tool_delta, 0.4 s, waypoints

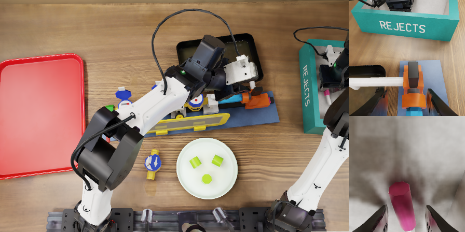R 504 885 384, 8 99 -16, 100 -8 -5, 35. L 197 745 339, 84 52 12, 13 2 -99, 36. Camera 906, 0 95 31, 100 0 0

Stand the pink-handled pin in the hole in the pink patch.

R500500500500500500499 L499506511497501498499
